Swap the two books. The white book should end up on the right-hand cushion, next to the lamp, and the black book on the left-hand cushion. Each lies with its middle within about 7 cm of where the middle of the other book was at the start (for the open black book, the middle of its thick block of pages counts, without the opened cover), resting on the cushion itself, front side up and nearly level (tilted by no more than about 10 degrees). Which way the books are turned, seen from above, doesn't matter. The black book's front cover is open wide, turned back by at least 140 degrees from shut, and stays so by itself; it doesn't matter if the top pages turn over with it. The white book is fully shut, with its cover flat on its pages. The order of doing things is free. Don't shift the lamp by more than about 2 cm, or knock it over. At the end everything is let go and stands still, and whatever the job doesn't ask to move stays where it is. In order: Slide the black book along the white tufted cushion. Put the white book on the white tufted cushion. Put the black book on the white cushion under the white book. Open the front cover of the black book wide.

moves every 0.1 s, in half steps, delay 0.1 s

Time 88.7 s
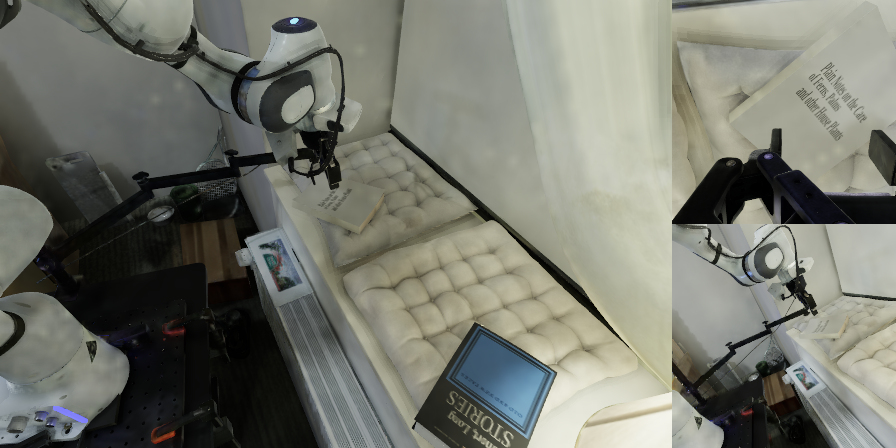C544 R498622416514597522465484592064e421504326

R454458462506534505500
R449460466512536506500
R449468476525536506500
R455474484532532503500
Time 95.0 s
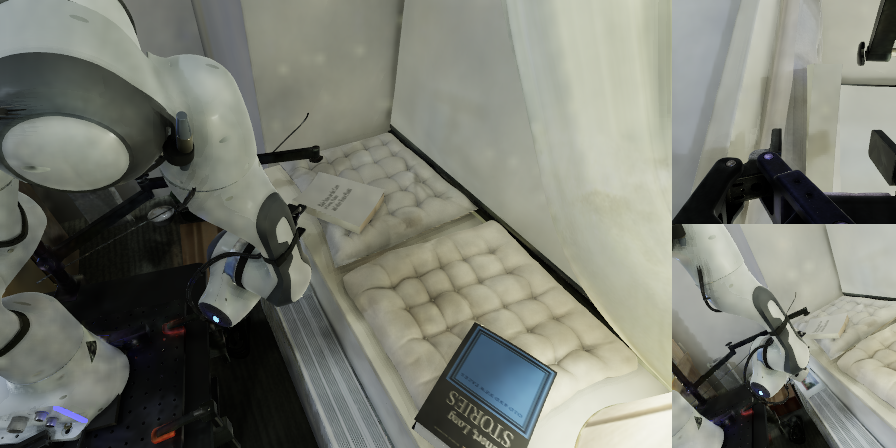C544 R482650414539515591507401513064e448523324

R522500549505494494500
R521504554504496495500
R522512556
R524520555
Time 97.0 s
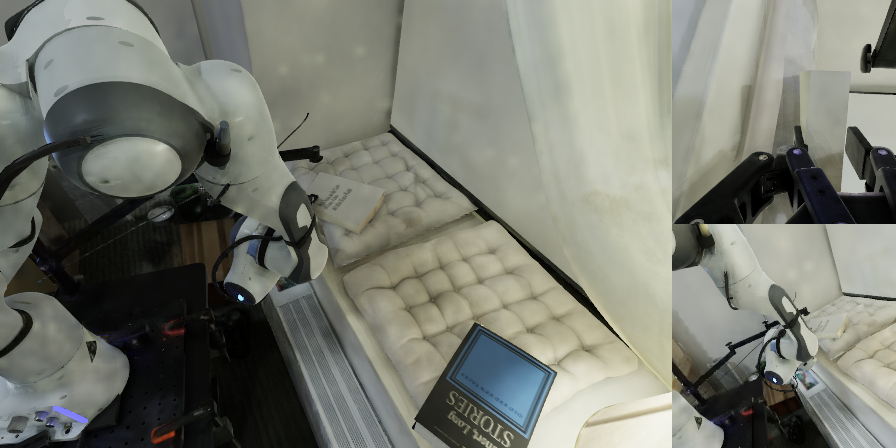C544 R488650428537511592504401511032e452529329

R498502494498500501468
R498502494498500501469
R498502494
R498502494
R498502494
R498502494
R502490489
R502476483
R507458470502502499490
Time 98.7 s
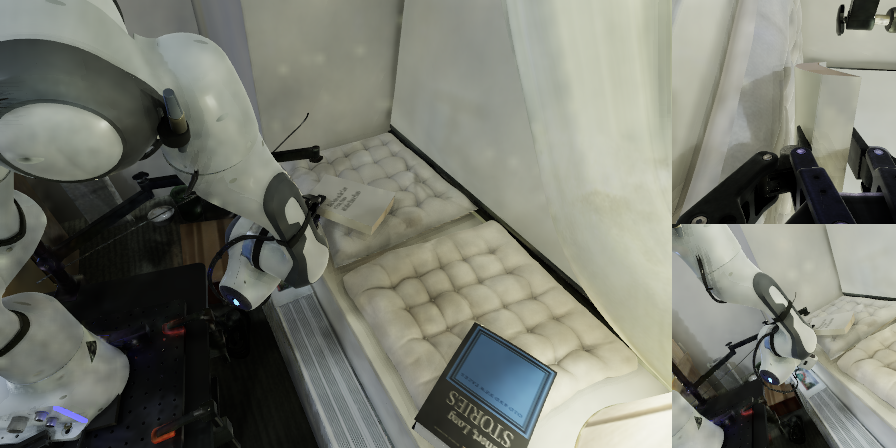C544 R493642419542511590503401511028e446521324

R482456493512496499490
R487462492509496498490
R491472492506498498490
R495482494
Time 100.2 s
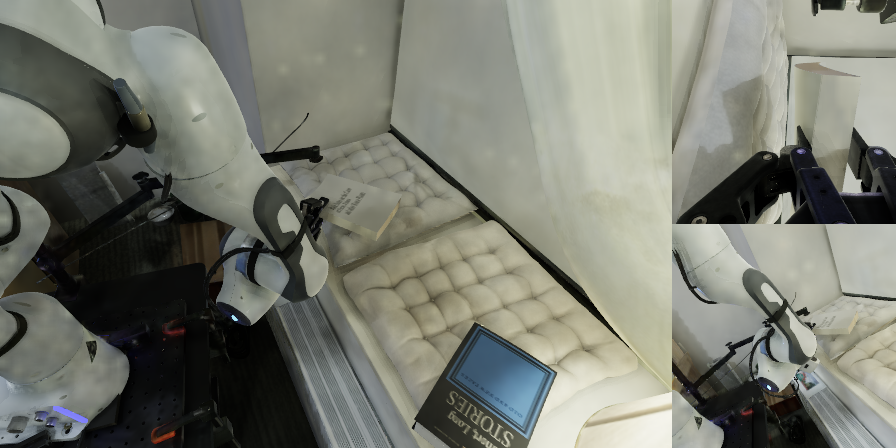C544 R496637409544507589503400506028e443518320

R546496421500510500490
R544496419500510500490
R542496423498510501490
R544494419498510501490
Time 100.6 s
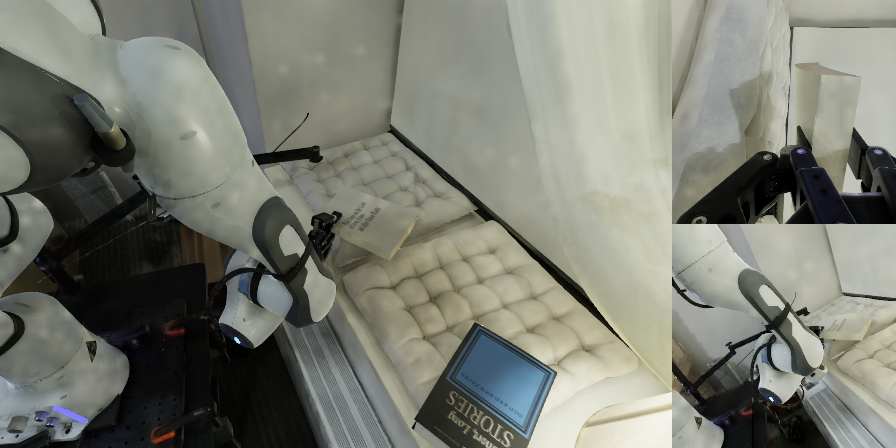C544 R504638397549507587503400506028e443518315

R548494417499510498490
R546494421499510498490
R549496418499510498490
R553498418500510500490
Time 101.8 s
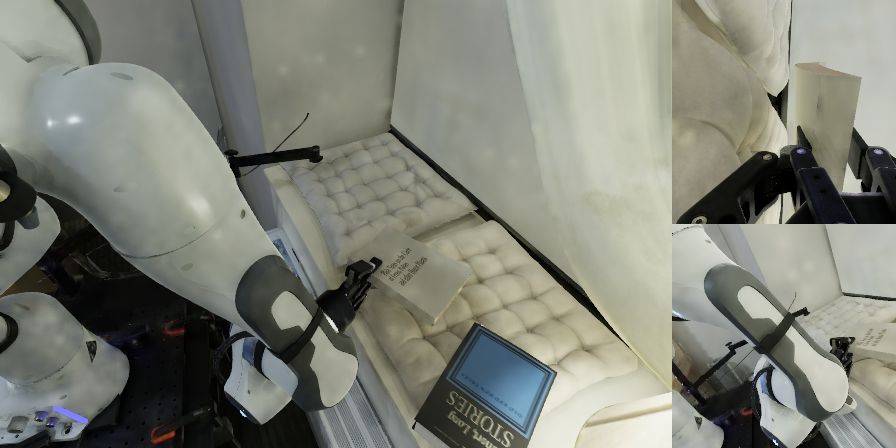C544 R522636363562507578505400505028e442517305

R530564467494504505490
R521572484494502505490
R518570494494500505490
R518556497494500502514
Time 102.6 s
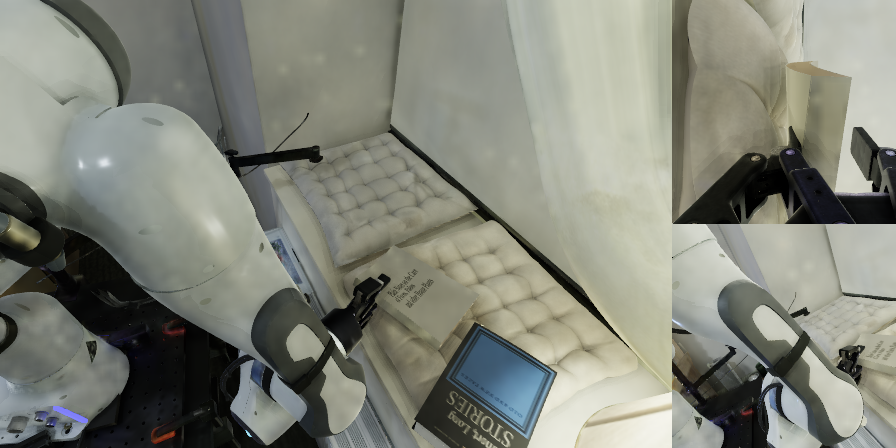C544 R526643356564509577508400505040e446522302

R512526496492500499500
R510526497493500500500
R508522497
R504516499
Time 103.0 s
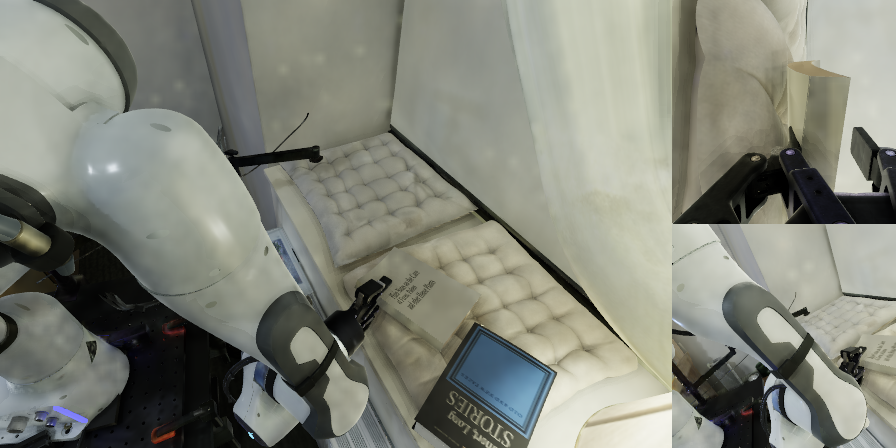C544 R527644356564509576506400507040e447523302

R503510500
R502508499
R503508500487500512500
R504508502474500522500
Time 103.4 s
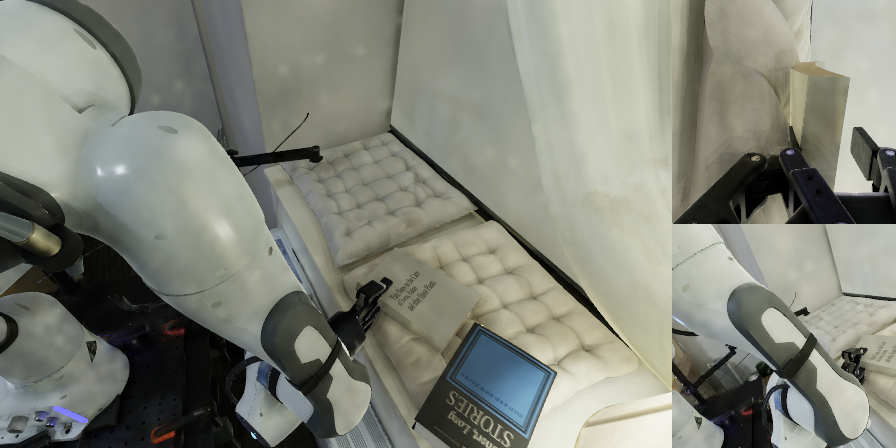C544 R528645356564510577506401508040e448523303

R504500502464500532512
R504492502458502537512
R487494482464504532510
R469502458472506526500
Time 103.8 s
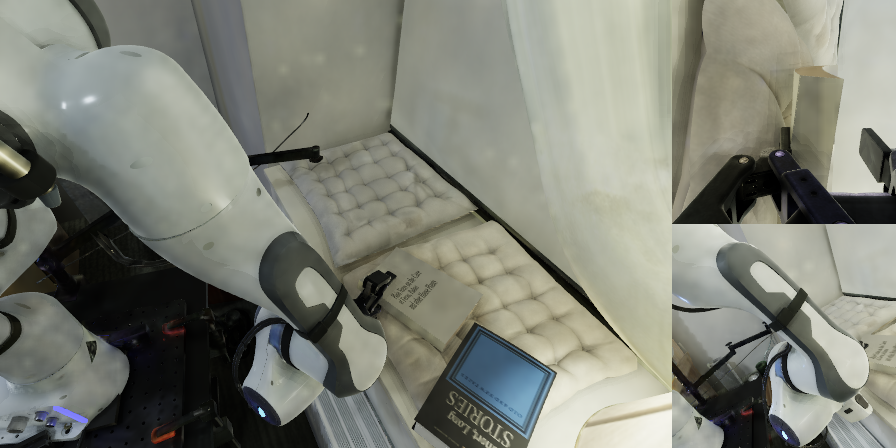C544 R529645358560530575517404524052e442517308

R448496434486508518521
R431492414492508513521
R434494425496506511521
R442488413499514508512
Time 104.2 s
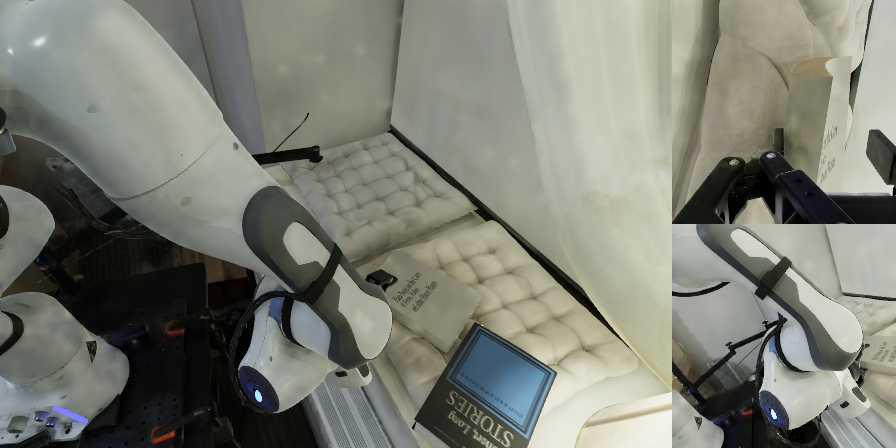C544 R527645352559541570524409533066e436512310

R459472416502522506500
R471458412505528504500
R475460436505522504500
R478456434506526501500
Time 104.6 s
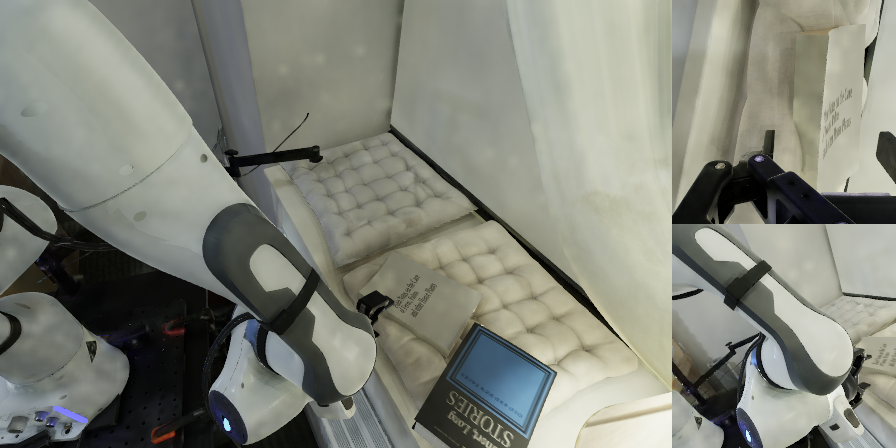C544 R525644339563543564529410533073e432510308

R482456429506530501500
R485456416506536501500
R482462436506528501500
R481462432506528501500
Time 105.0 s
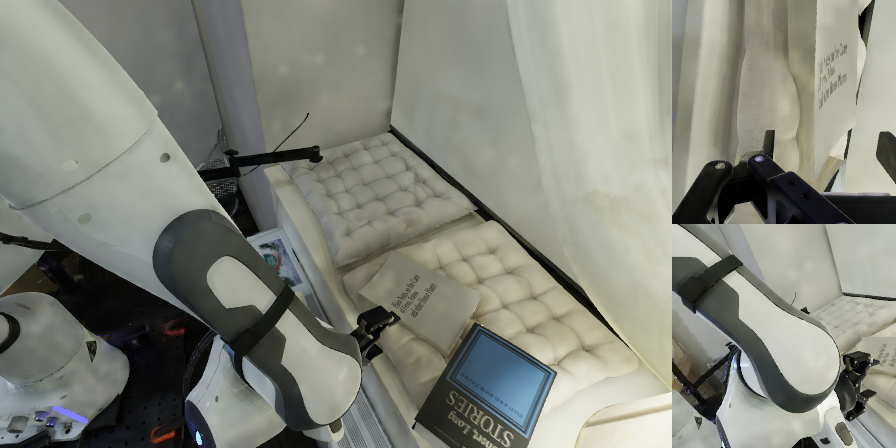C544 R526640328571543556532410529073e428507307

R482460426506532501500
R485458414506536501500
R482464436506528501500
R481462434506528501500
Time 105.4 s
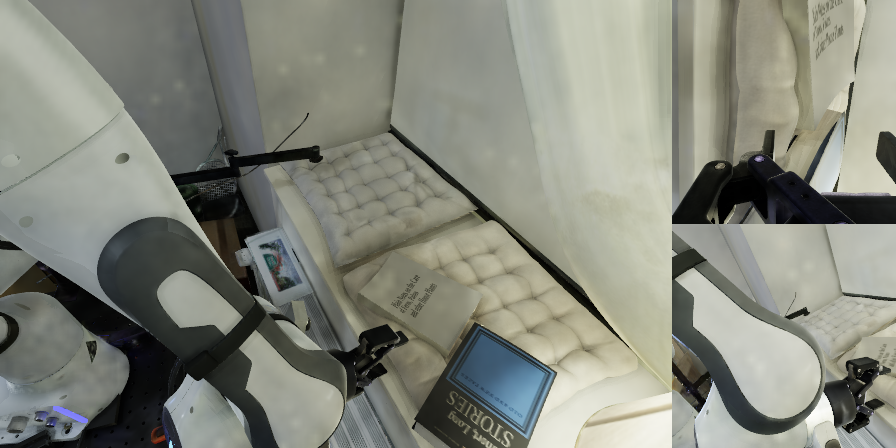C544 R527637318577542548534409525073e425506306

R482462429506532501500
R483462420506534501500
R481466434506528501500
R480468443507526500500
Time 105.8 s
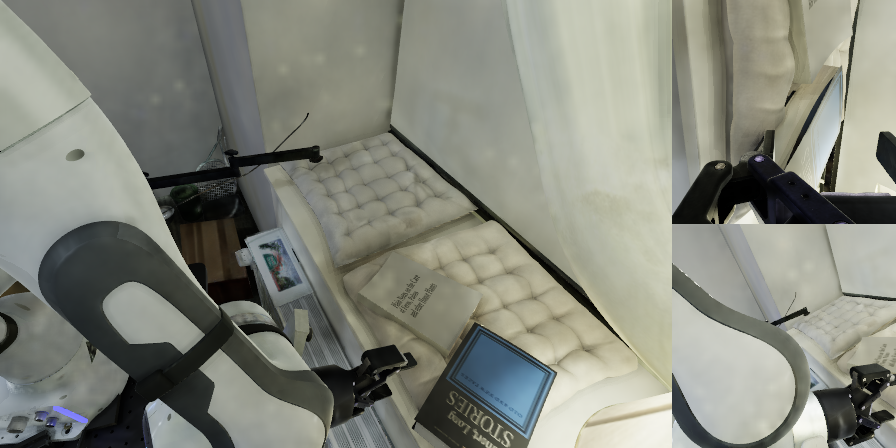C544 R528634308582542538537409520073e421504305

R481472452507524500500
R480474457506522501500
R480476463506520501500
R480478467504518499500
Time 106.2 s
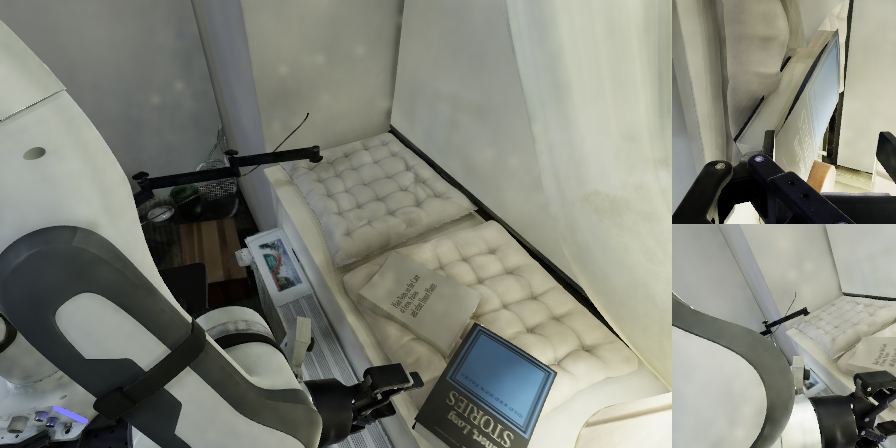C544 R529631299586542530539409516073e419503305

R481480472504516499500
R479482476504514499500
R480484477504514499500
R480484477504514499500
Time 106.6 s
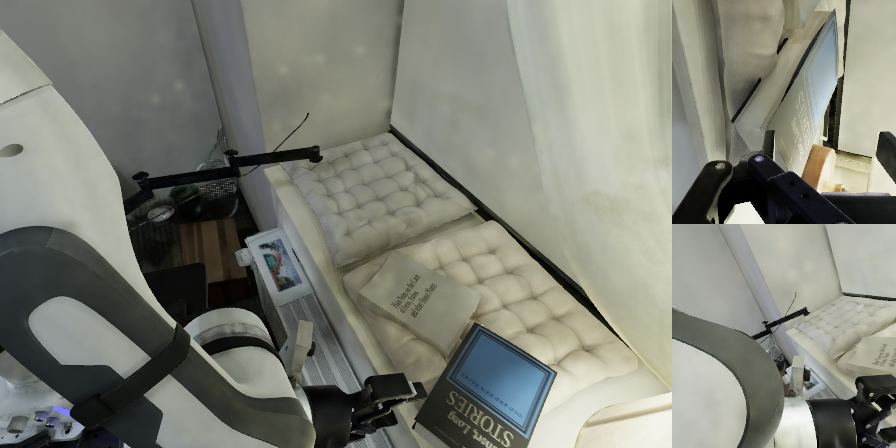C544 R529629295587542525539409514073e417502305

R480484477504512499500
R480484483504510499500
R480486487504510499500
R482488493504508499500
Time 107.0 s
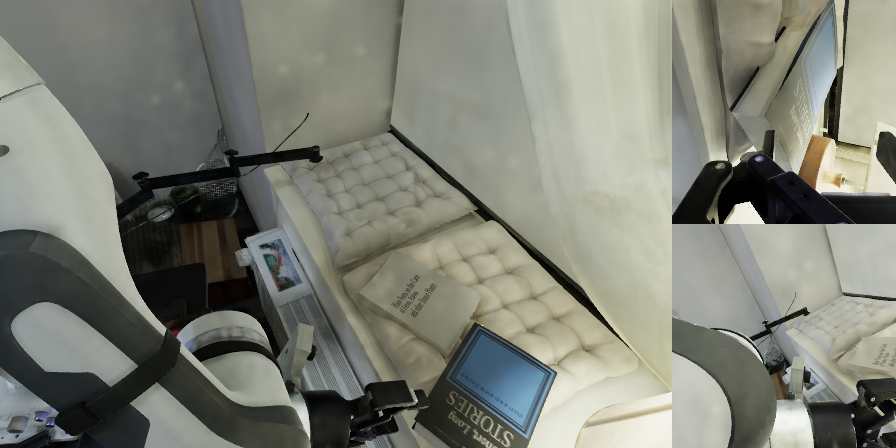C544 R529628292588541523539409513073e417502305

R482490496506508501500
R480490497506506501500
R480490497506506501500
R482490499504506499500
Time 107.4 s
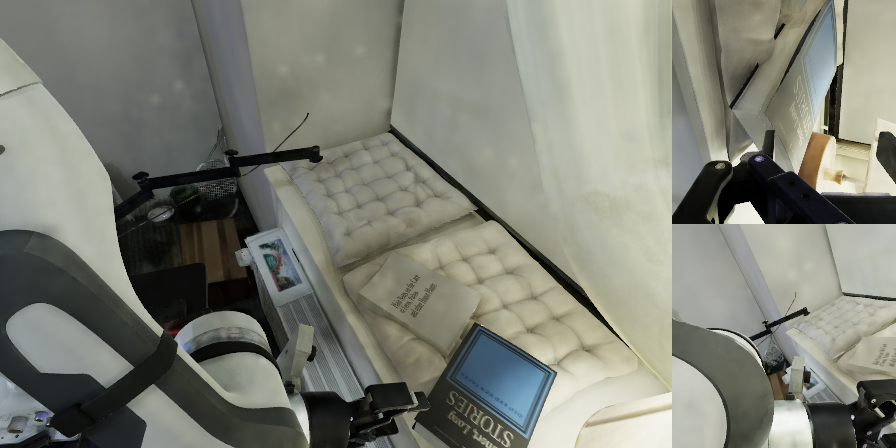C544 R528628292588541522540409512073e416502305

R486492501
R490494503
R496496505
R501498504
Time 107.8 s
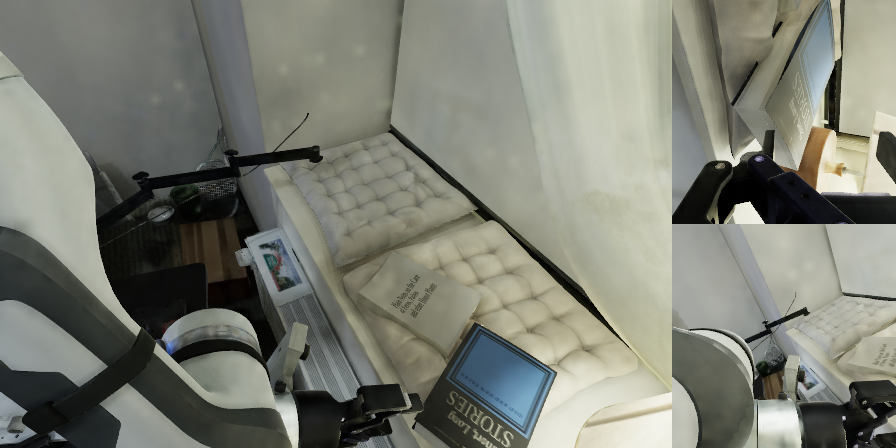C544 R526627291589541520540409509073e414501305

R502502503
R503504500
R503504500
R503504498
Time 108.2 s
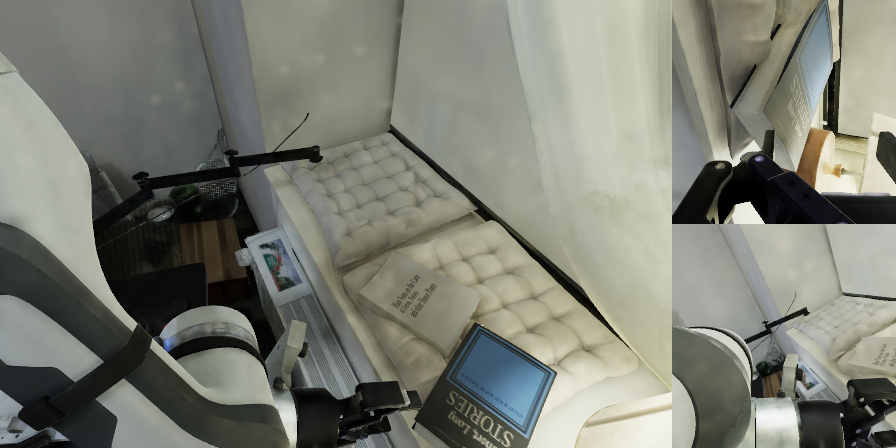C544 R526626292589541521540409509073e413501306

R503504500
R503504500
R503504500
R503504500
R503504500
R503504500
R503504500
R504502499
R504502499
R504500499
R504498499
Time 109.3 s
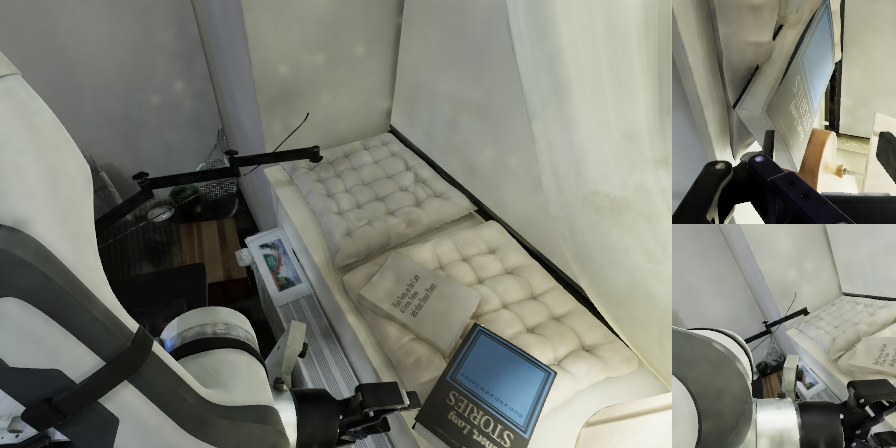C544 R526627292589541521540409509073e414501305

R504498499
R504498499
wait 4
R500528500500502487500
R502554499504504475500
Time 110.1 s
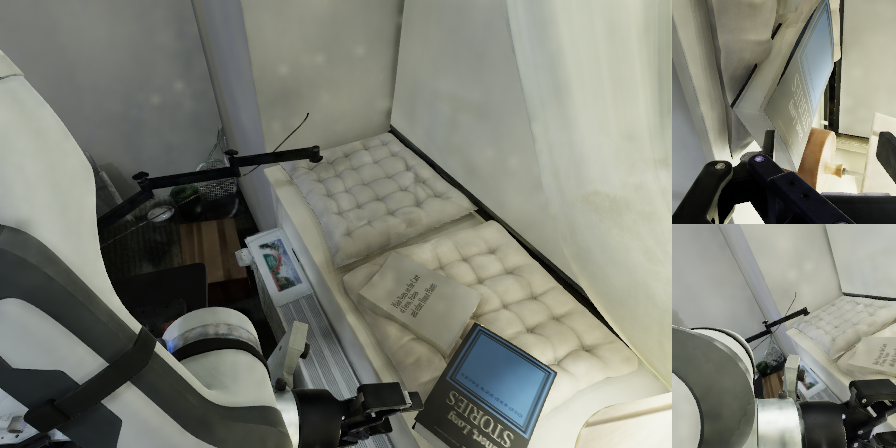C544 R526627292589541521540409509073e414501305

R499582498506506465500
R491604492507508462500
R489612486506508461500
R492610486506508461500
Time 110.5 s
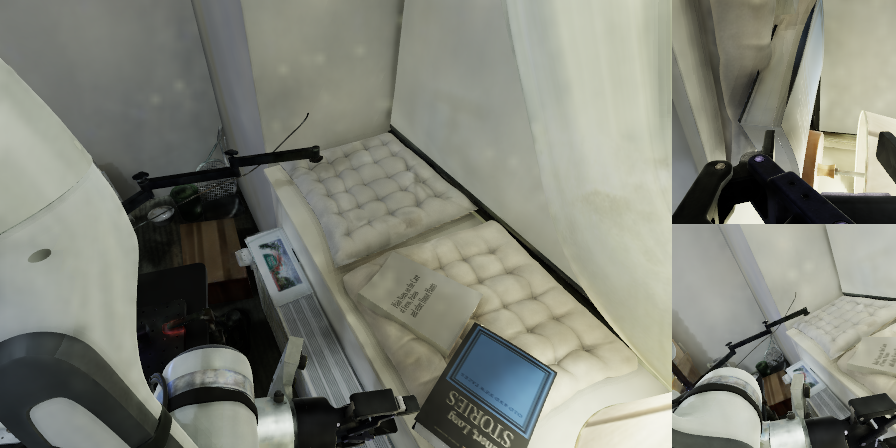C544 R528635293595523520523403504073e427508300

R497584490504506472500
R508560491501504484500
R524526495500502493500
R534498499
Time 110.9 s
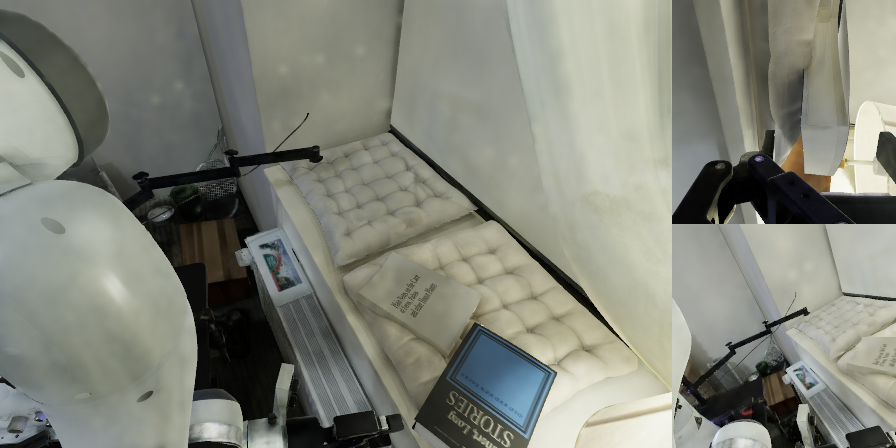C544 R527649292598510517510401501073e442521292

R545484506
R550486513
R553494518
R556502518
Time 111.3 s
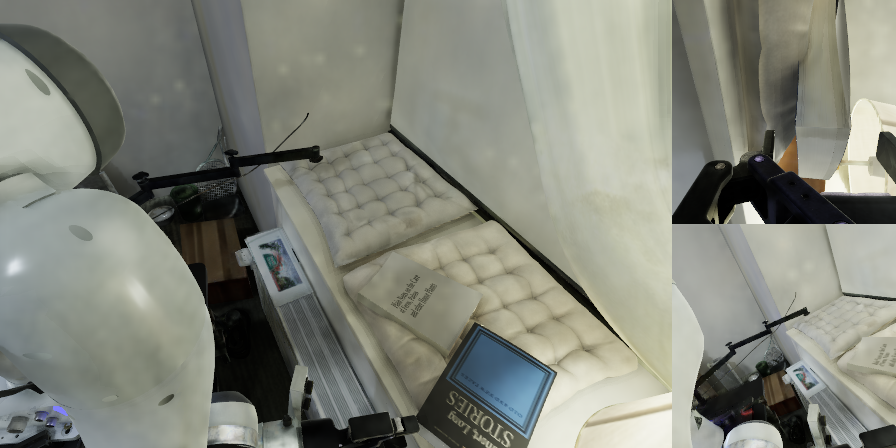C544 R533647292598507516507400502073e444523292

R558508517
R558508514e511512502
R541510512501498504488e508508497
R525510506501500504488
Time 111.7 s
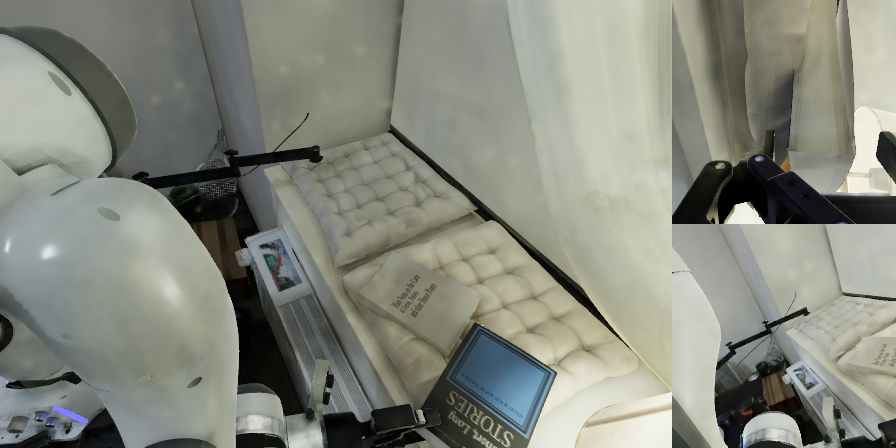C544 R540647294598507517506400502073e446524293

R509510498501500504491
R499510496
R498506497
R499504498
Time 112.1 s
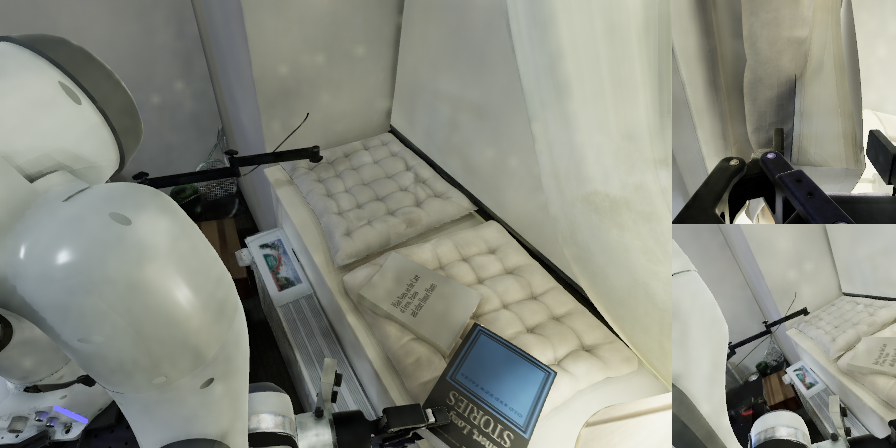C544 R543647294598507517506400502061e447526293

hold
hold
hold
R498496501
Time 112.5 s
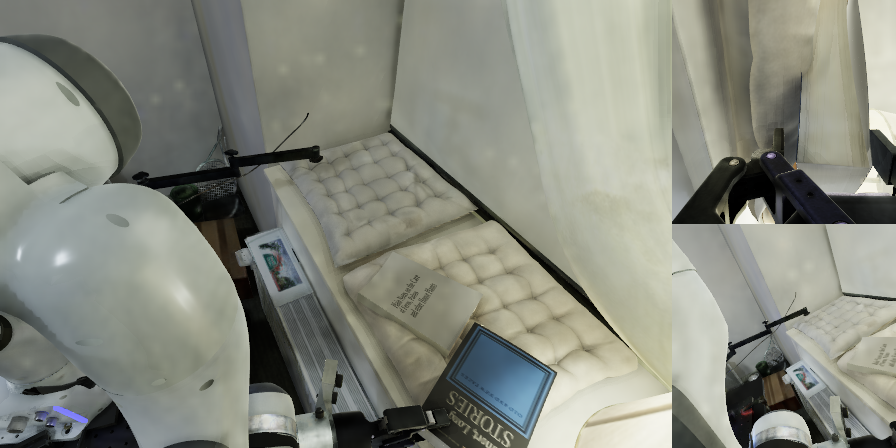C544 R543648294598508517508400502061e447526292

R498496501501500502460
R498496501501500502460
R498494501501500502460
R498494501500500500460
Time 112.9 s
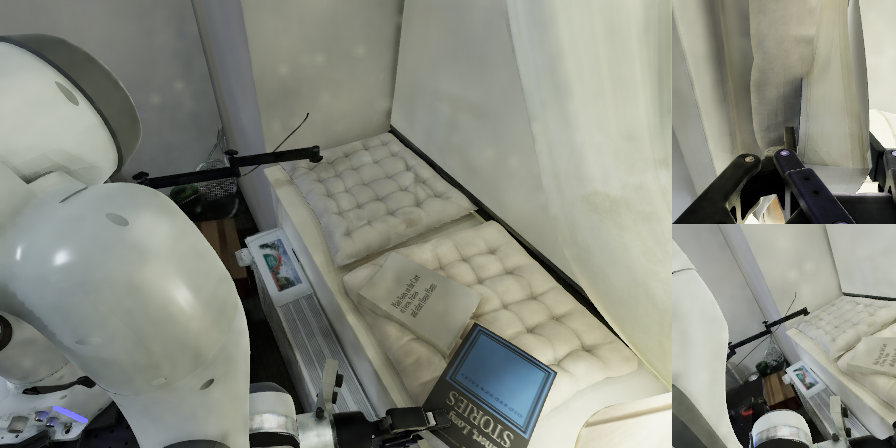C544 R543648294598509517508400502045e447526292

R497498502500500500460
R497498502500500500460
R497498502
R497498502
R497498502
R497498502
R497498502
R498486497
R501472492
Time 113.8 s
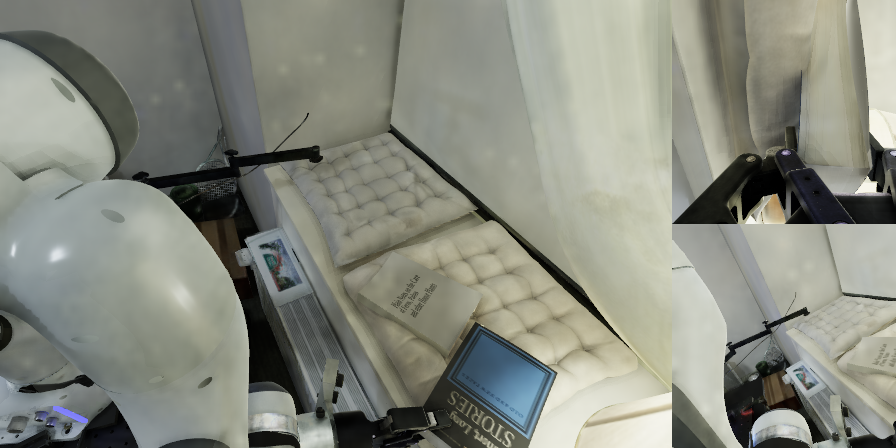C544 R544648294598509517508400502044e446525292

R502448489
R502428486
R499408486500498497490
R499388486502498493490
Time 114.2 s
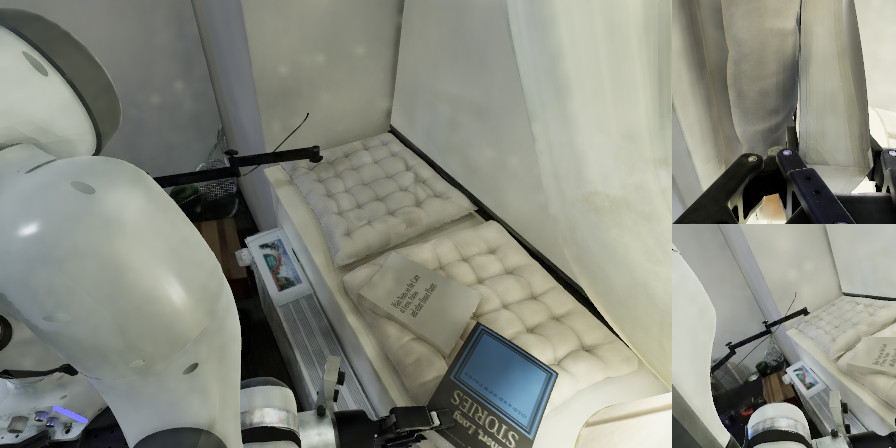C544 R544644293598511516511401502043e443521294

R500400490503498490490
R502418493502498489490
R503440498502498489490
R506456498502496489490
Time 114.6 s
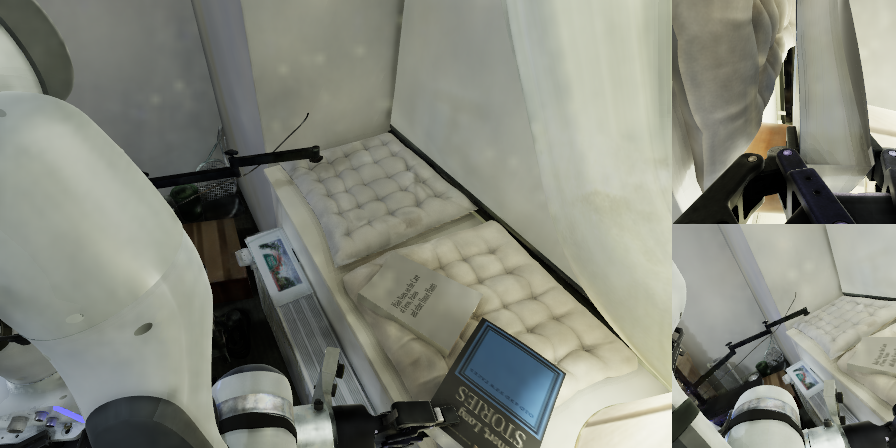C544 R543636292598512515512401503043e437515296

R509462498502496489490
R510462497503496488490
R512462496503498488490
R511468494502498489490
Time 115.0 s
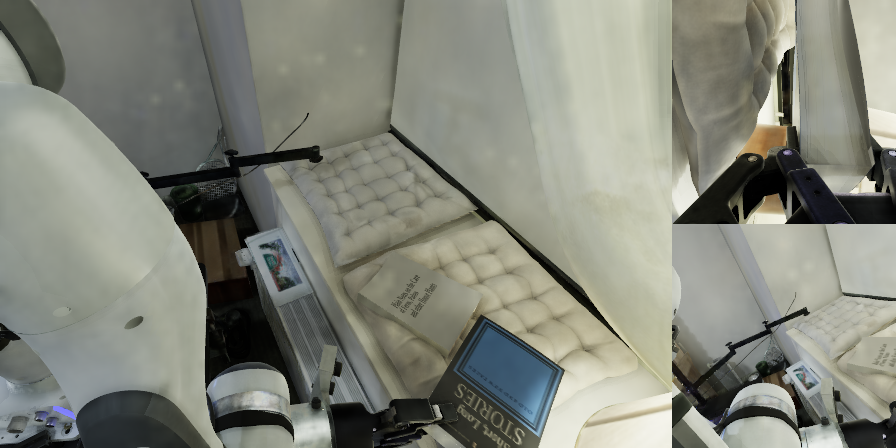C544 R542634292598511516511401502043e436514296

R508480497501498492490
R503492498
hold
R500504500
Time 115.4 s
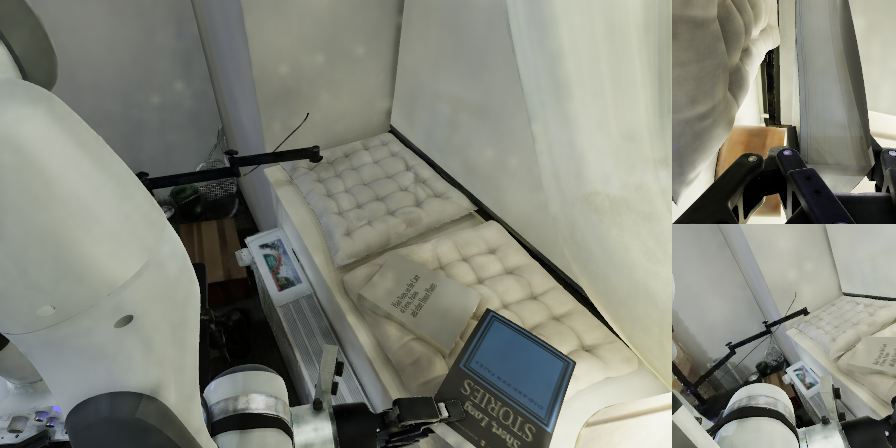C544 R544630291598507517506400502043e435514296

R500506500
R500506500
R493504530501492502490
R483502560501482502490
R477500580501476502490
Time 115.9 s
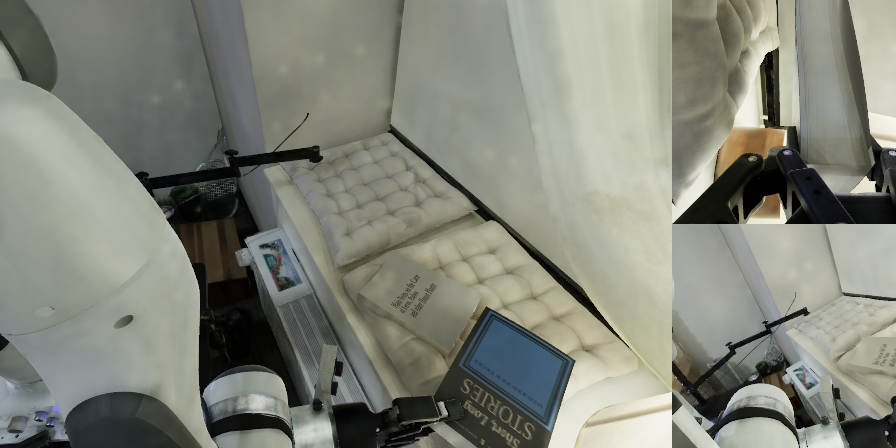C544 R543630293598507519506400502043e435514296

R474494595500474500490
R471490602500472500490
R472484599500472500490
R472480599500472500490
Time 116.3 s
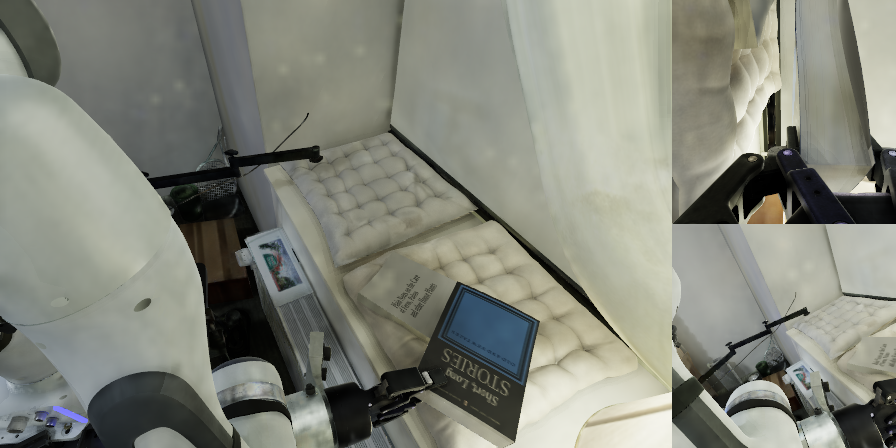C544 R540631303595507531506400502043e435514297

R470478597500472500490
R471478594500474500490
R469478596500472500490
R469478598500472500490
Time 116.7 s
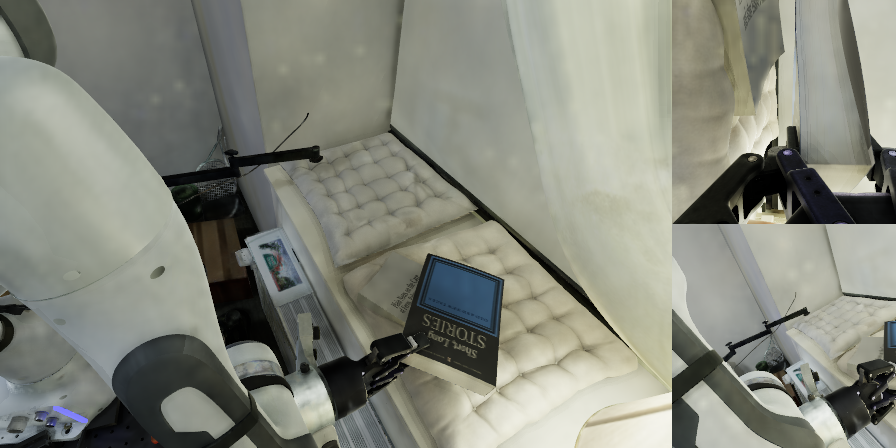C544 R536630317589507545506400503043e435513299

R471478594500474500490
R471478594500472500490
R470478597500472500490
R471480592500472500490
